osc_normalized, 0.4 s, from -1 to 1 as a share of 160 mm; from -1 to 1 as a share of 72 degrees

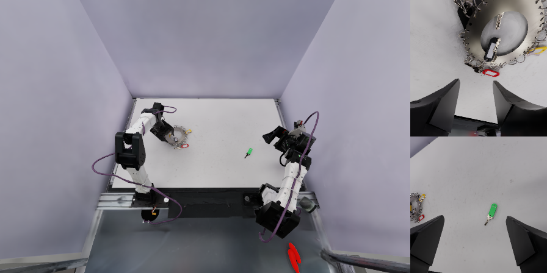R 262 -345 223, 87 14 -48, -14 -85 -51, 95. L 359 233 91, 16 -6 -99, 73 -66 15, 53. Camera -165 8 956, 52 0 -85, -1 -100 0

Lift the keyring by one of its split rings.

[0.000, 0.000, 0.000, 0.000, 0.000, 0.000, -1.00, 0.096, 0.019, -0.121, 0.019, 0.056, 0.038, -0.09]
